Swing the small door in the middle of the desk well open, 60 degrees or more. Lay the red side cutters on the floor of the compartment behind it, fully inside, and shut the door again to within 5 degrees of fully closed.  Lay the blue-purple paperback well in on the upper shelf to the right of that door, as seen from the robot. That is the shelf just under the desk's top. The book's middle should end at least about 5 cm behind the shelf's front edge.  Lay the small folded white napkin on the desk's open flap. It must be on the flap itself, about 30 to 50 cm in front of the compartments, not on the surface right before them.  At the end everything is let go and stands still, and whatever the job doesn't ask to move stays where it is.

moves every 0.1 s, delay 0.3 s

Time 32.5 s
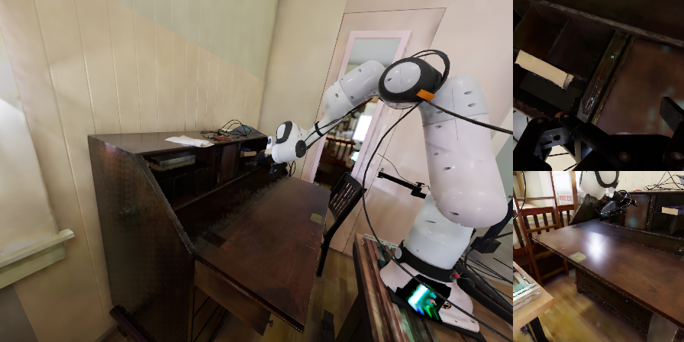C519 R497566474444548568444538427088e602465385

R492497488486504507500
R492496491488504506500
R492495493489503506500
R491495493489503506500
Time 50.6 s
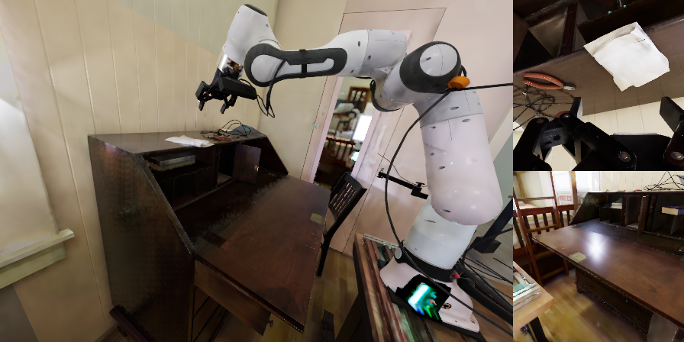C519 R452508426461582541426499433089e596465378

R495501494499498496500
R495500493499498496500
R496500493499498495500
R498501495499498495500
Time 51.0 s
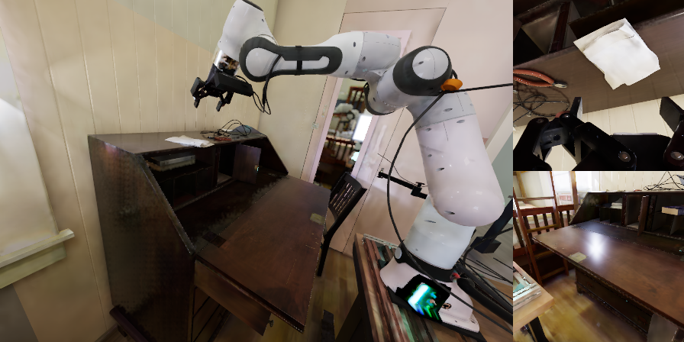C519 R449507425461583539427498431089e593468378

R500503497500498496500
R502504498500499496500
R504505499500499496500
R504504499500499496500
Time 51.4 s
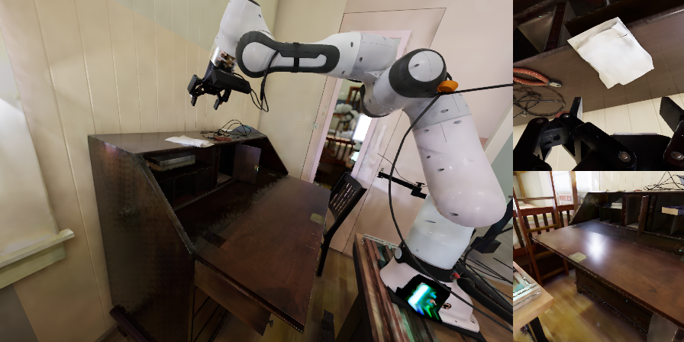C519 R447506423461584538428498430089e591469378

R504504498500499496500
R503503498500500497500
R502502498
R502501499
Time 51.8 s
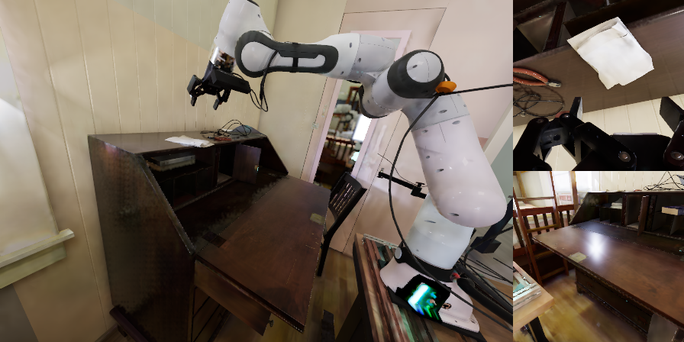C519 R447507423462584538428499430089e590470378

hold
hold
hold
hold
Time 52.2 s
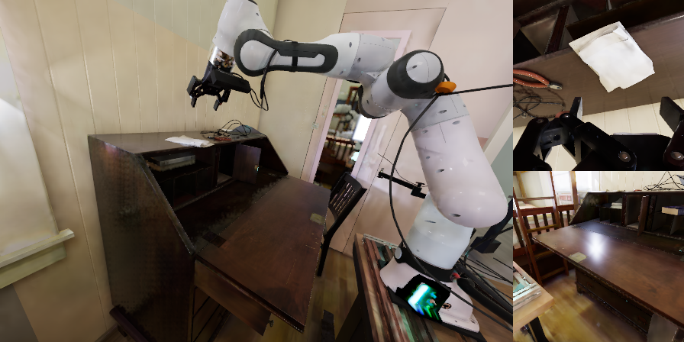C519 R448507423463585538428500430089e590470378

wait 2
R494511506500494500500
R487523514500488500500
R484528518500485501500
R479534523499483502500
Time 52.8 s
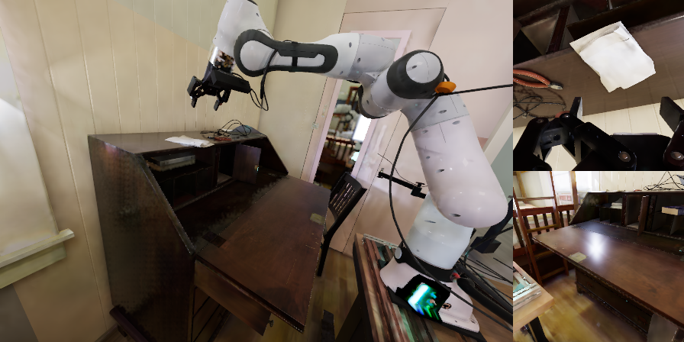C519 R448507423463585538429501430089e589471379

R477536524499481502500
R477531520498482502500
R475530519498482503500
R473530519498481503500
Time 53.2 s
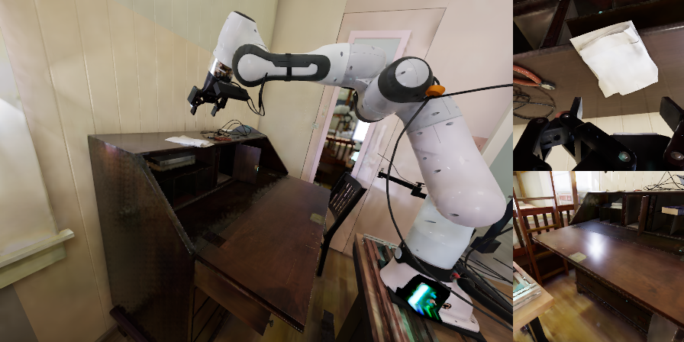C519 R444517429460585533441503420089e588475383

R474527517498482504500
R475528516498485504500
R477526514497487504500
R479523511498490504500
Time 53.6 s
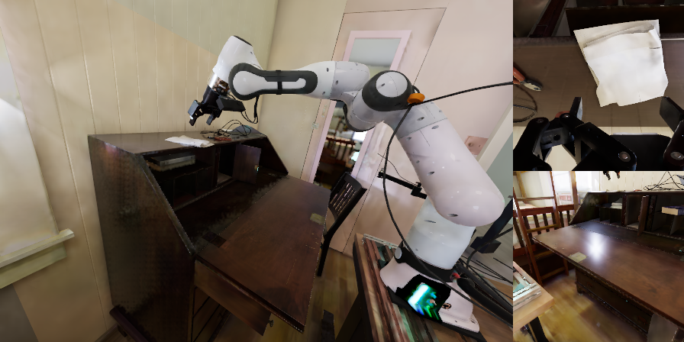C519 R439527435456586525456504410089e584483388

R483513507498493504500
R484511503498496504500
R486508501498497504500
R488508500499498504500
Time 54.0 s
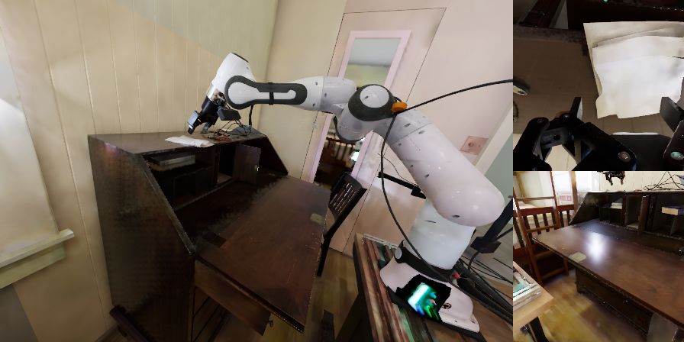C519 R436536439454587519466503406089e580491391

R490506500499499504500
R491505501499499504500
R491505502499500504500
R491505502500500504500
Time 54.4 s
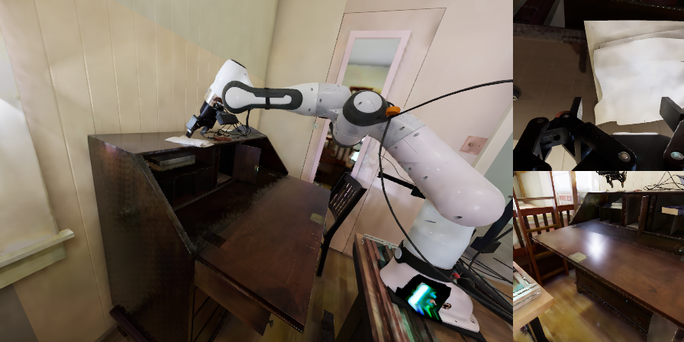C519 R434540439453586518468502405089e579495392

R491506502500500503500
R491506502500500503500
R492503502500500503500
R493501503501500503500
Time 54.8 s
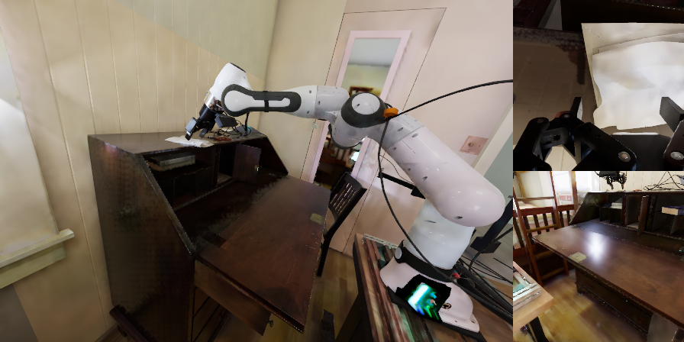C519 R433542439452586517468501405089e578496392

R494499503501500503500
R495497503501500503500
R495497503501500503500
R495497503501500503500
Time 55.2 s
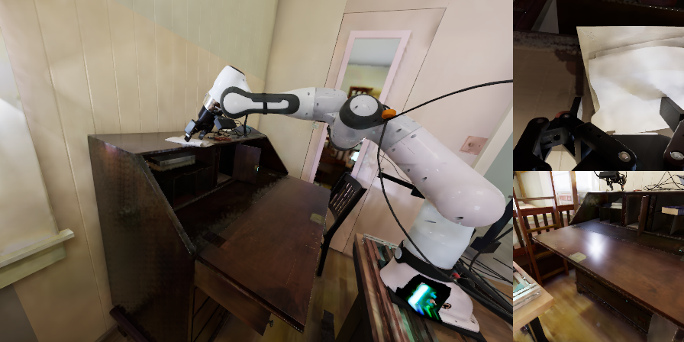C519 R432544439452586516468500405089e577497392

R496499503
R497500503
R499500503
hold
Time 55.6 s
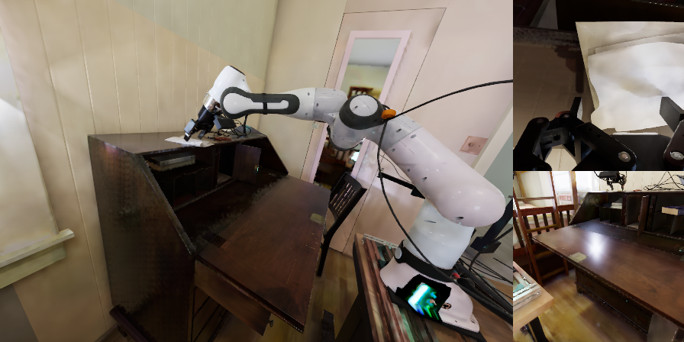C519 R431543439451585516468500405089e577498392

hold
hold
hold
hold
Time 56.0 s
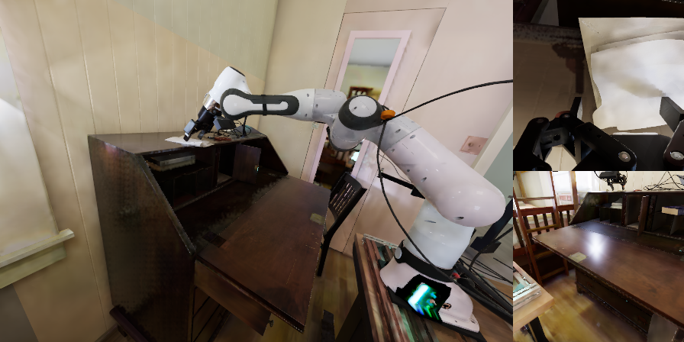C519 R431543440450585517468500405089e577498392

hold
hold
hold
hold
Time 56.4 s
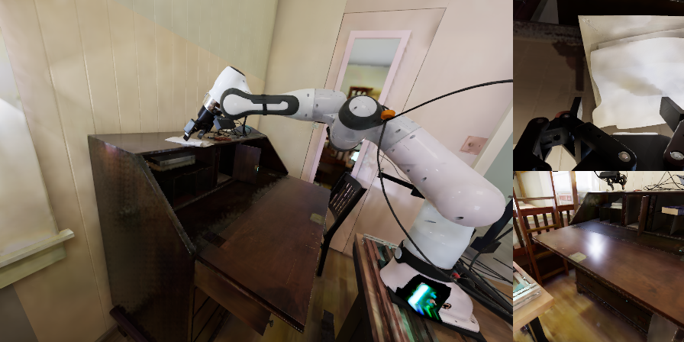C519 R431543440450585517468500405089e577498392

hold
R500500499500500500460
R501501499500500500460
R501501499500500500460
R501501500500500499460
R502503502501500499460
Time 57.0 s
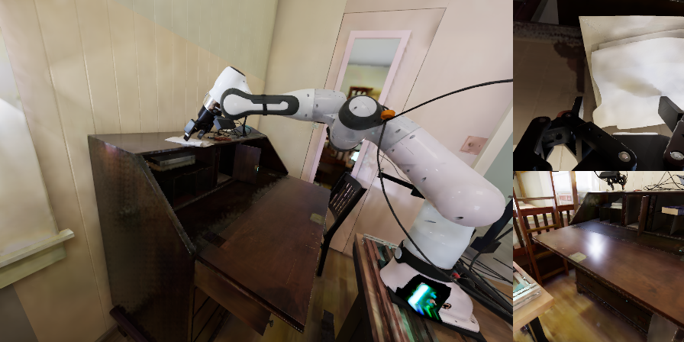C519 R431543440450585517468500405076e577498392

R502506501500500499460
R502507498500500498460
R502508496500500498460
R501509494500499498469
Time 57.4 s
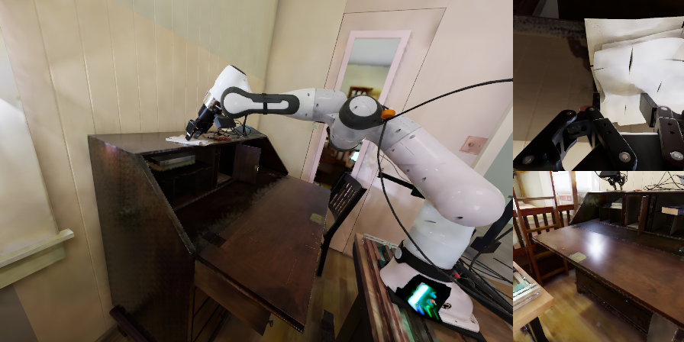C519 R431541441449584517468500405041e578498392

R500510492499499498478
R500512489499499498486
R500510490499499498492
R500509491499499498492
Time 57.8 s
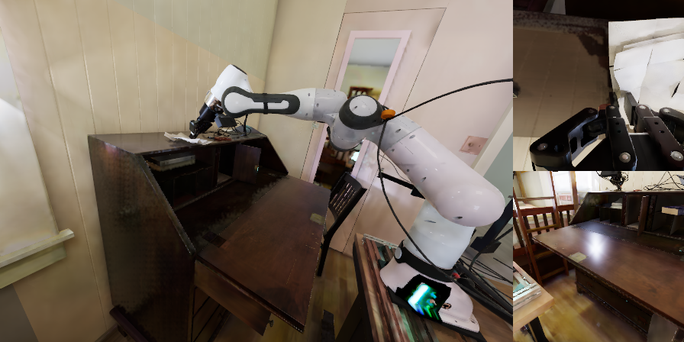C519 R431540442449584518467500405009e578498392

R500509491499499498492
R500509491
R501509492
R501509493
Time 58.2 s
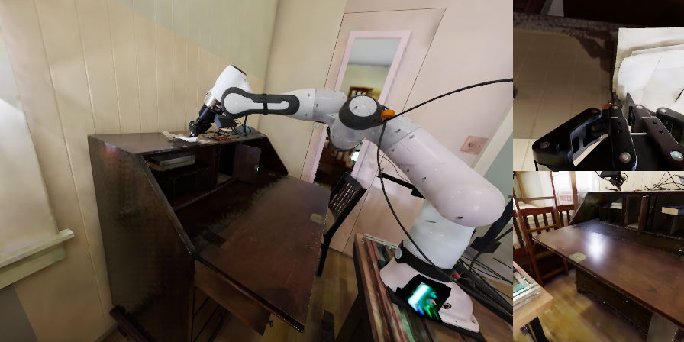C519 R431541442449584518468500405009e578498392

R501509493
R501508493
R501508493
R501508493
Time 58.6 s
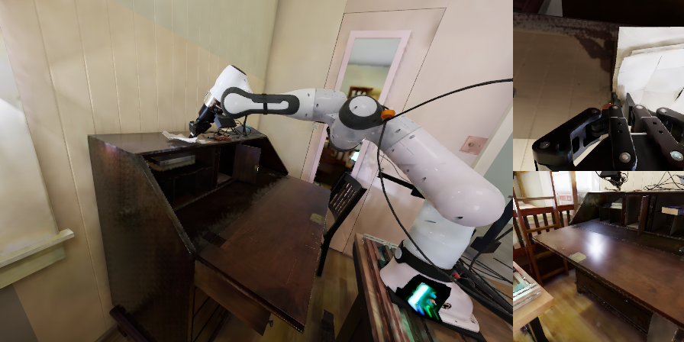C519 R431541441449584518468500405009e578498392

R501508493
R501508493
R501508493
R501508494
R501508494
R501508494
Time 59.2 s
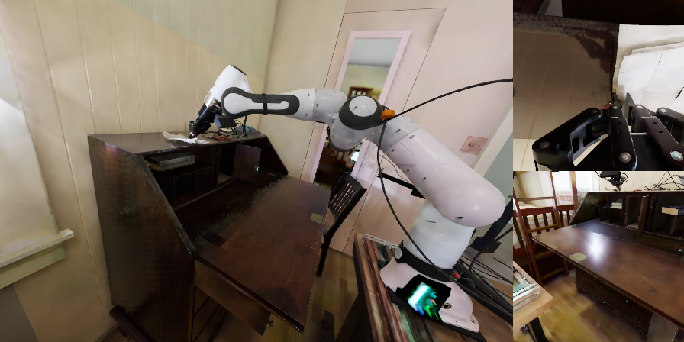C519 R431541441449584518468500405009e577498392

R506490491
R511471488
R521454484
R531440483499500497492
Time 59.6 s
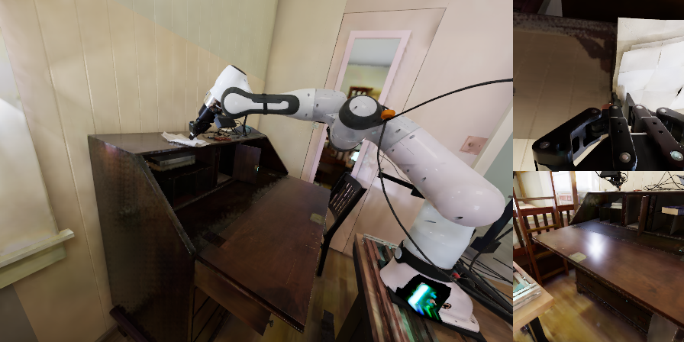C519 R431541441449584518468500405009e578497392

R544447482498501495492
R554460481498502493492
R559476480498502492492
R562490479498503492492
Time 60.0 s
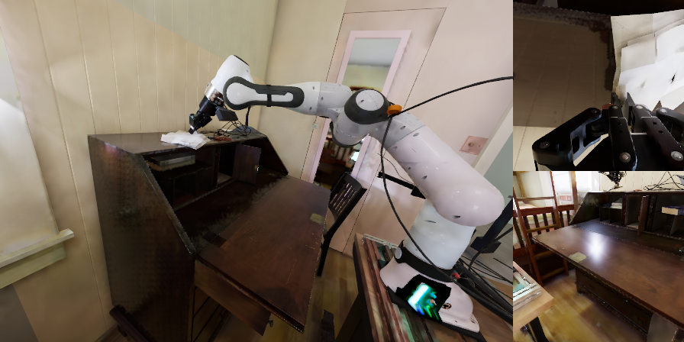C519 R434529437448584516470500405009e582490392

R563498478498503492492
R564501478498504492492
R551500483499504494492e539456479
R550499484499504495492e537457474
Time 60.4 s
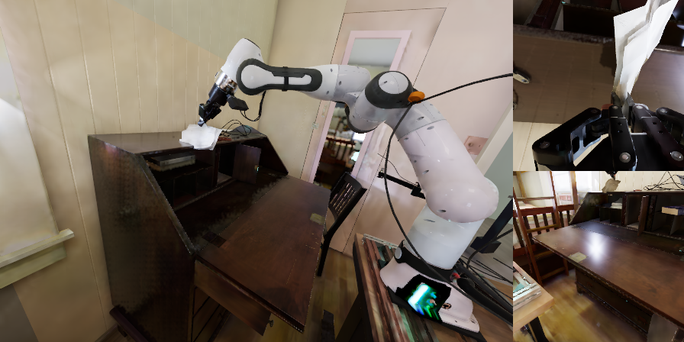C519 R446523431454588514471500404009e592477392

R550498483499504495492
R554497484500504495492
R546495489501503496492
R547496489502502496492
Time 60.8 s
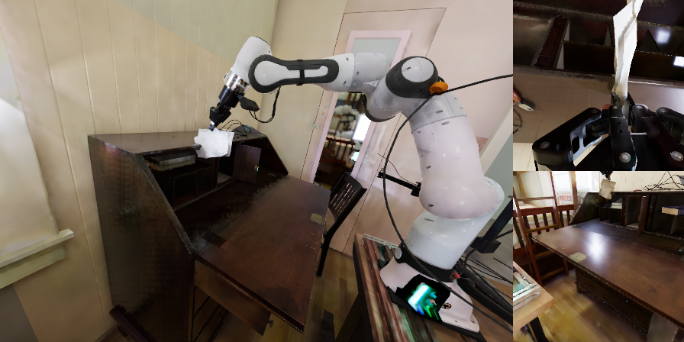C519 R459525425460591511470498405009e602467389

R547498486501501496492
R550500484501501496492
R542499488501501498492
R543501489502502497492
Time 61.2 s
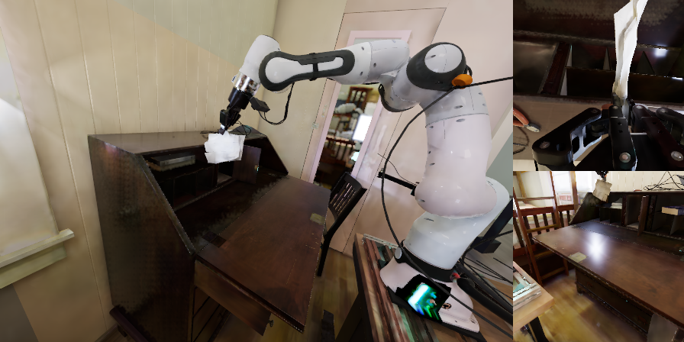C519 R471526420465593510468498405009e610460383

R544504488502502497492
R547507486502502496492
R538503491503502497492
R539506492504502497492
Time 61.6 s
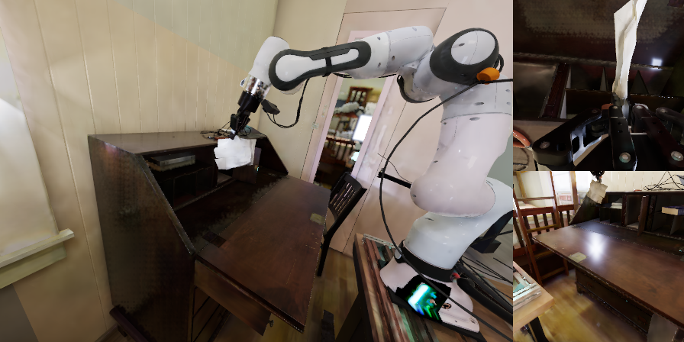C519 R482529415469595507468497405009e616454374

R539508491504502497492
R542512490504501497492
R534507495505501498492
R534509496505502499492
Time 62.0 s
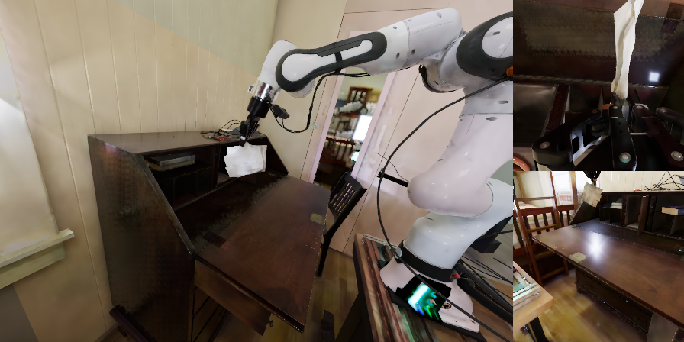C519 R493534410474597504468496405009e619450363

R534511496505502499492
R536515493504501498492e509499453
R527509495504501499492e509500463
R526509493503501500492
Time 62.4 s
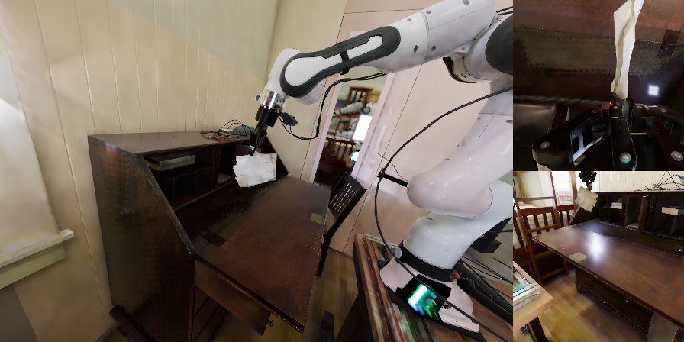C519 R503540406479598504468497405009e620448350

R527511492502501500492
R531515490502501500492
R524510493
R525511493503500501492
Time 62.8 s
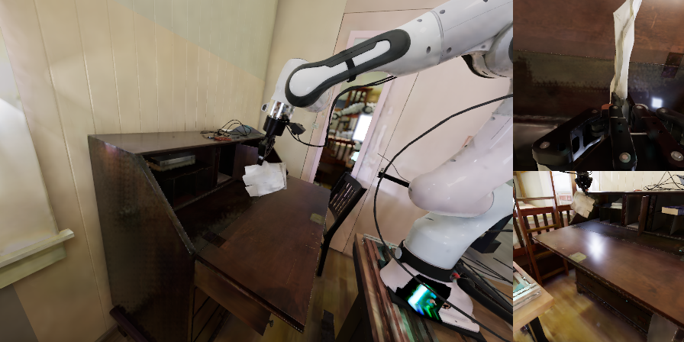C519 R512547403484599504467498406009e622448343

R526512491503500500492
R530516490502500500492
R522510493
R523512495503500501492
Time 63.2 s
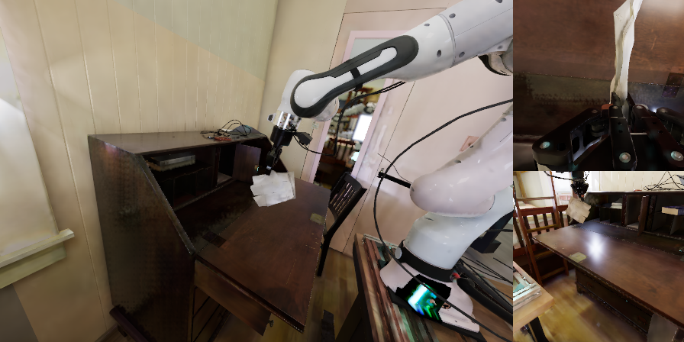C519 R521555400488599503467498406009e624448337

R524515496502500501492
R527520496502500500492
R518513498
R515515505
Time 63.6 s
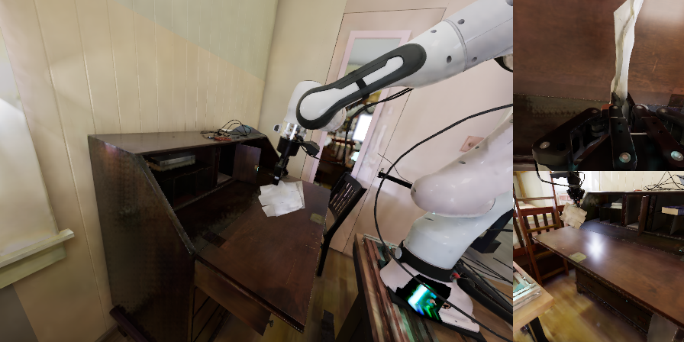C519 R530562397491600502467499406009e625448333

R512519511502500503492
R512523515502500503492e498497515
R510528521
R507531527
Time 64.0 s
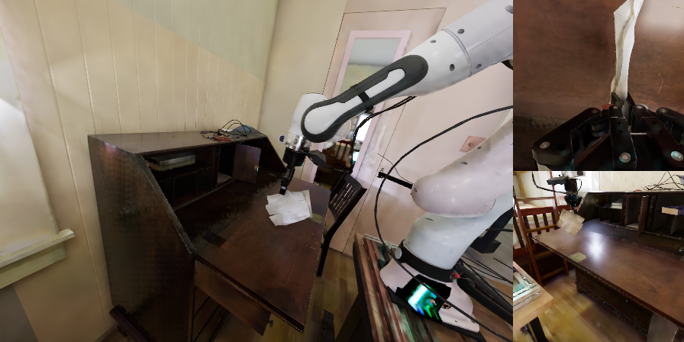C519 R538570396494600502467500406009e626448333

R503529529
R501530531
R499532532
R497530529
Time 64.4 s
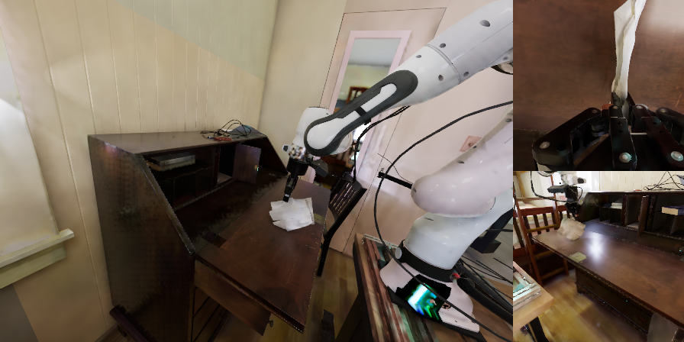C519 R543580402494600503466501406009e624448340

R496531530499501503492
R495530530499502503492
R493524527499502504492
R491519528499503504492
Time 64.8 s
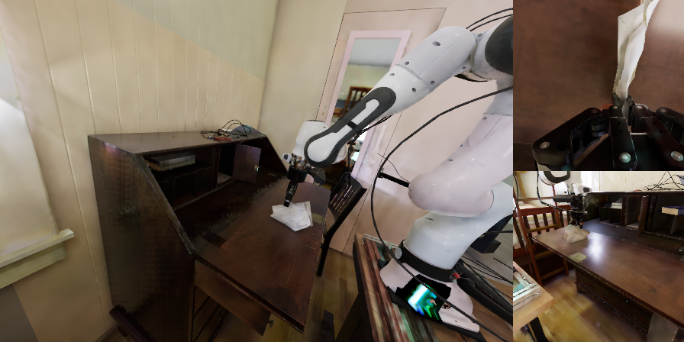C519 R547590410495600504469502405009e622448356

R491514529499503504492
R491510529500503504492
R490505524501503504492
R490503522501503503492
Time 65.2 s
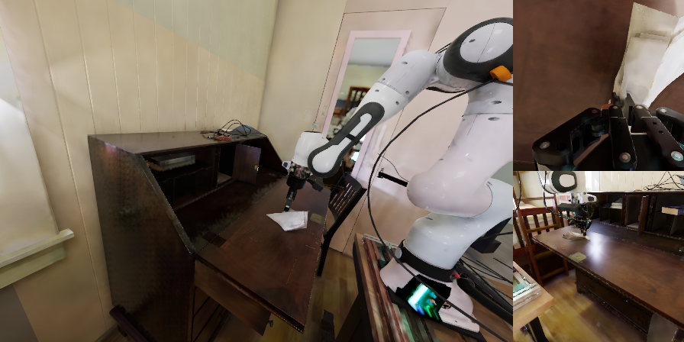C519 R550599416495600502469501405009e622451371

R490501520502503503492
R490499520502503503492
R491500521502503503492
R493502522501503503492
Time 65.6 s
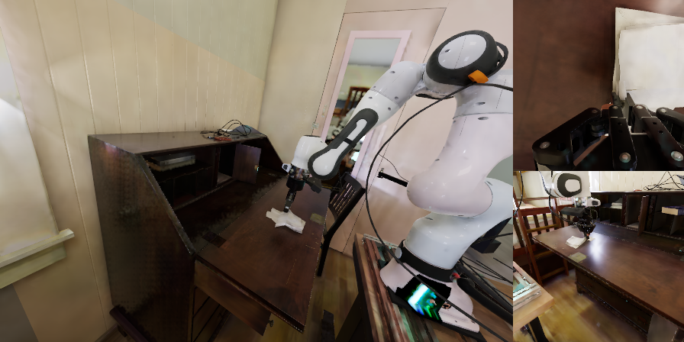C519 R551602420494600502469500405009e622453378

R494503522501503503492
R495504522501503502492
R495504521500503502492
R495503519500504502492
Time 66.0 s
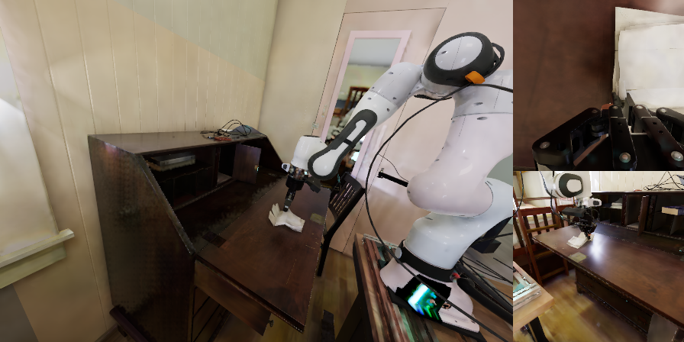C519 R550602422494600503469501405009e622453379

R495503517500504503492
R495503517500504502492
R495503516500503502492
R495503516500503502491
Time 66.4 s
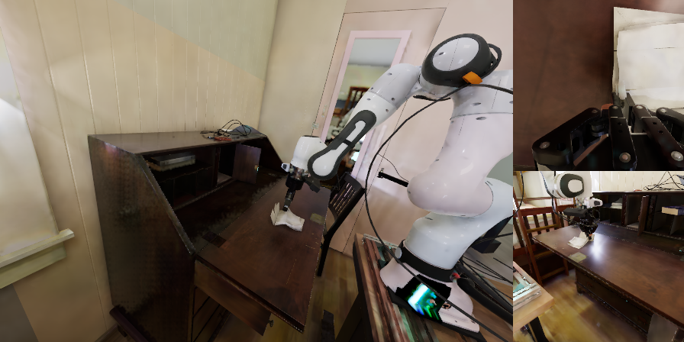C519 R550602423494600503470501405009e622454379

R495503516500504502492
R495503516500504502491
R495503515500504502492
R495503515500504502492
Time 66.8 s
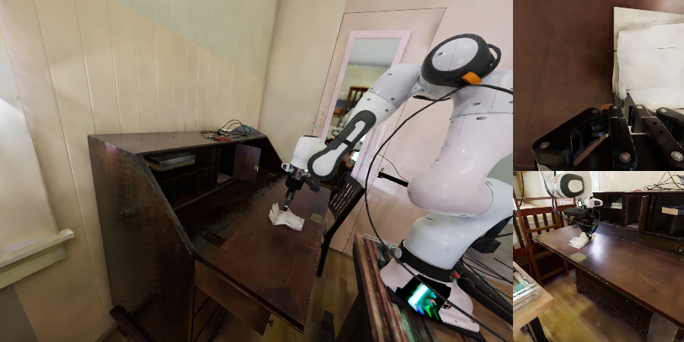C519 R550602423494600503470501405009e622454379

R495503515500504502492
R495503515500504502492
R495503515500503503492
R495503515499503503492
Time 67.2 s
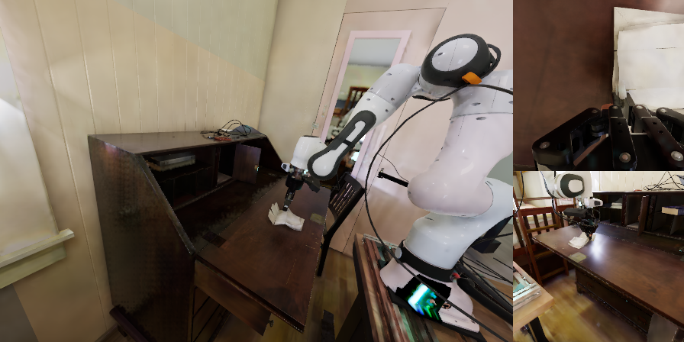C519 R550602423494600503470501405009e622454380

R495503515499503503492
R495503515499503503491
R495503515500503503492
R495503515500503503540
R495503514500503503540
R495502514500503503540
R493499513500503503540
R492497511501502502532
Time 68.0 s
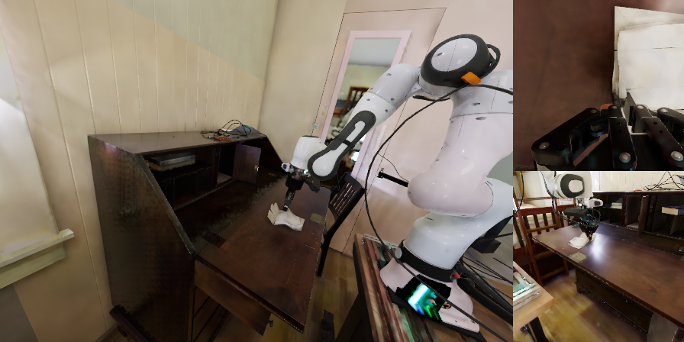C519 R551603423494600503469501405019e622454381

R494496508501501501524
R497496504501501500516
R499497500501501500507
R501498499
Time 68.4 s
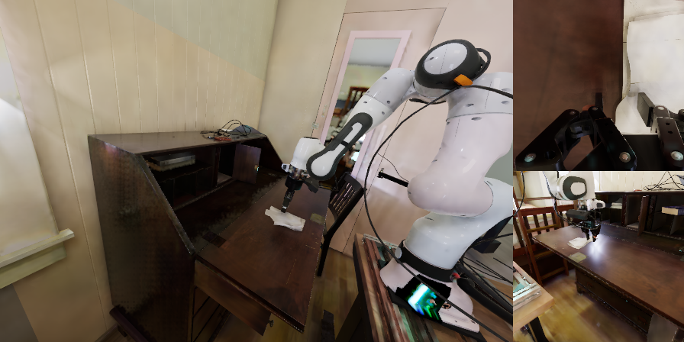C519 R549603427492600502467499406053e622455383

R501499498
R501499498
R501499498
R502499498
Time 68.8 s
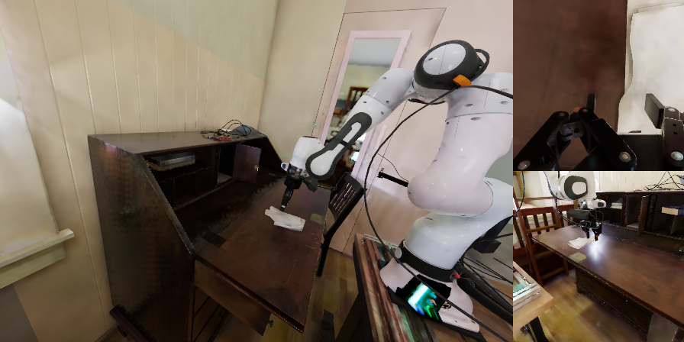C519 R549603427491600503466500406061e622456384

R502499498
R502499499
R503499499
R503499499
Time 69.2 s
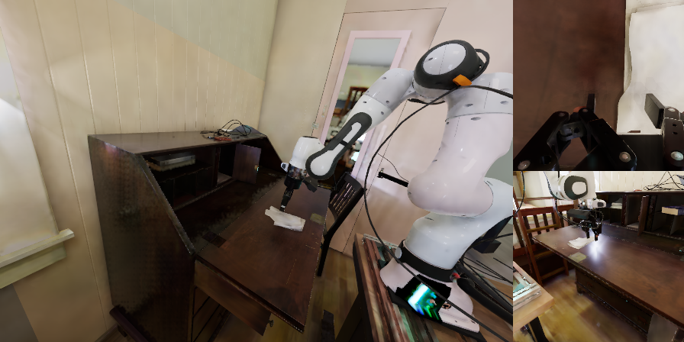C519 R548603427491600503466500406061e623455382

R503482499
R502466500
R499450501
R499441503501497500500
R492438508502496502500
R483438513502495504500
R472439518502494507500
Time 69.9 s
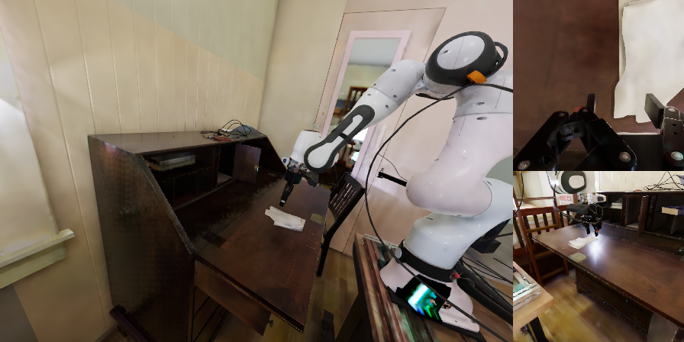C519 R547593427489599503464499407061e623452373

R463440522502493510500
R456442523501493512500
R453444523500492513500
R451445523500492513500
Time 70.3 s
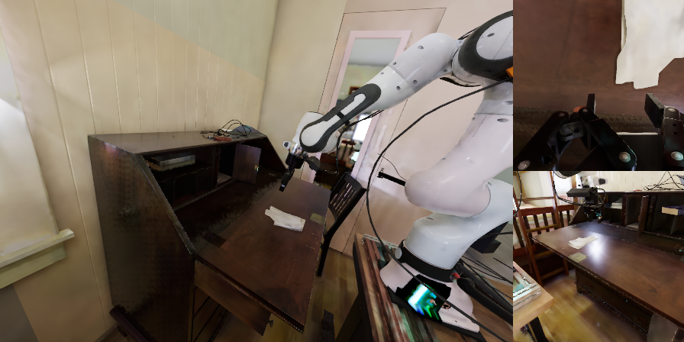C519 R541575433484598509466503406061e622448359

R450444523499492514500
R449445524499492514500
R448446525499492514500
R446449526498491514500
